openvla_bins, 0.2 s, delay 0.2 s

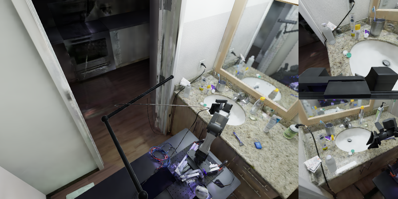R 562 104 1460, -16 -30 94, 99 1 17, 43. Camera 1185, 0 -70 -72

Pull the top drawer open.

132 142 115 134 132 145 131
